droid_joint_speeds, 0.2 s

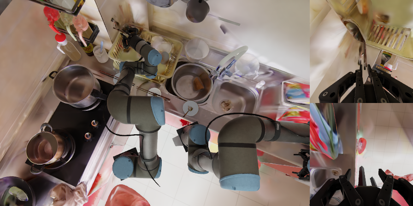R joints -205 -93 -100 -80 90 15, -331 -618 224, 0 4 -100, -76 65 3, 88. L joints -114 -126 -92 19 131 136, 729 -52 282, 91 31 -28, -41 78 -48, 20. Camera 27 32 1171, 24 -10 -97, -38 -92 0

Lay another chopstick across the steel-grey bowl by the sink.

[0.00, 0.00, 0.00, 0.00, 0.00, 0.00, 0.00, 0.09, -0.07, 0.12, -0.13, -0.11, -0.02, 0.76]
